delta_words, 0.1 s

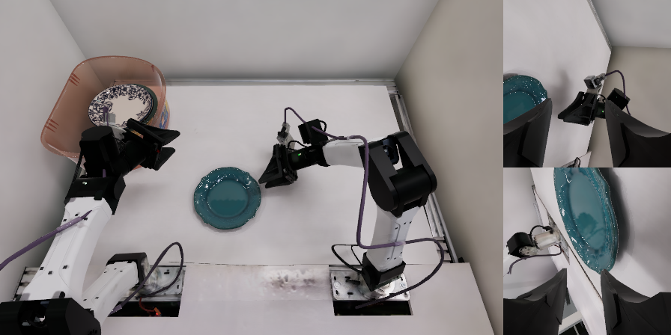R 41 779 391, -87 48 -6, 48 88 4, 34. L -212 618 424, 36 41 84, 39 -88 26, 55. Camera 854, 0 87 49, 100 0 0

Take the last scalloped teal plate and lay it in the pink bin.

R right 1 down 1 near 10 tipnear 2 ccw 2 tipleft 1 open 1 L right 15 up 4 near 3 tipaway 3 tipright 1 open 1
